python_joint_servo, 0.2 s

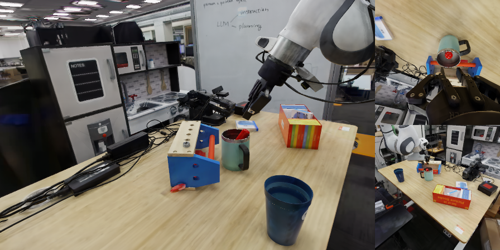R joints -20 25 14 -145 -16 198 -22, 556 8 186, 47 12 -87, -45 88 -12, 37. Camera 310 562 386, 61 -70 -36, -77 -64 -6
arm.servo_j([-0.351, 0.436, 0.244, -2.538, -0.285, 3.460, -0.391])
arm.gripper.move(0.037)

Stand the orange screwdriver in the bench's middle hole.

arm.servo_j([-0.366, 0.475, 0.237, -2.542, -0.298, 3.524, -0.416])
arm.gripper.move(0.036)
